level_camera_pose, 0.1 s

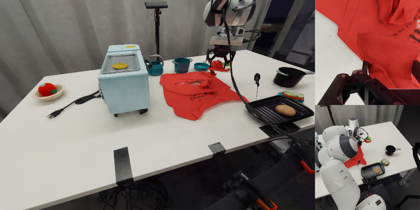R 336 305 720, 0 100 0, -90 0 43, 71. Camera 404, -2 62 78, 100 3 0
R584576430500600500410500543071

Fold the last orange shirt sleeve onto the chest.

R573577429500600500416500554051
